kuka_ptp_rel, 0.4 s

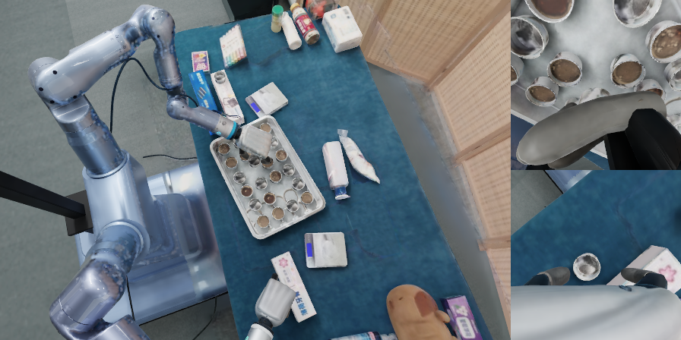R joints 29 -65 -15 -70 -113 70 12, 309 -335 67, -14 11 -98, 62 79 0, 63, tips -13 90 123, -25 143 142, -31 77 83, -45 60 77, -63 68 61. L joints -67 -83 -3 -104 31 53 47, 390 75 69, -19 -29 -94, 83 -56 0, 39, tips 13 93 119, 28 129 139, 32 74 89, 50 64 80, 65 80 68. Camera 286 -269 1062, 9 29 -95, 95 -30 0

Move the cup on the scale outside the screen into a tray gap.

R: PTP_REL {A1 -1.34, A2 -3.13, A3 -0.31, A4 5.55, A5 -0.56, A6 1.72, A7 1.72}
R: GRIP(69.6)
L: PTP_REL {A1 -0.42, A2 -2.06, A3 0.22, A4 0.82, A5 -0.14, A6 0.80, A7 0.53}
L: GRIP(22.1)
